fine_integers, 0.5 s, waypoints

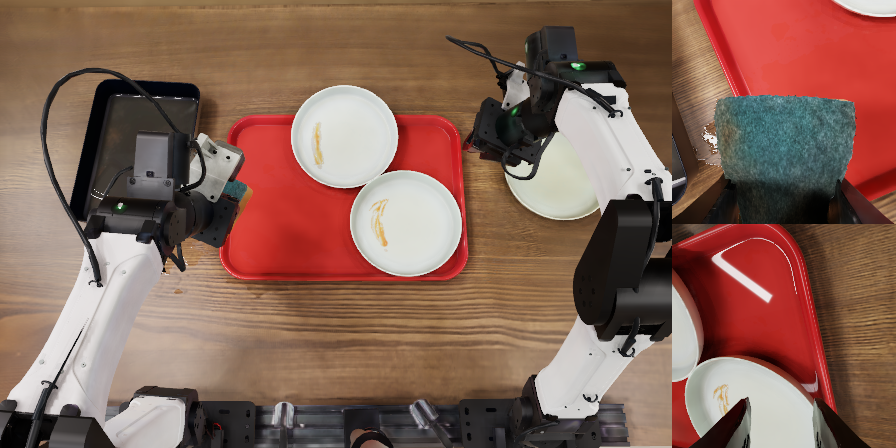R 407 -190 107, 13 34 -93, -26 -90 -36, 30. L 304 197 137, 41 -19 -89, -40 -92 1, 42. Camera 24 26 907, 31 0 -95, -1 -100 -1
40715,-18998,10717,-27475,3972,-1201,3035,30391,19678,13710,28970,-6065,6922,4194

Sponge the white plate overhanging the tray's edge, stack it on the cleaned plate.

43296,-9117,13515,-27406,3616,-2477,3078,30388,19649,13681,28972,-6055,6905,0
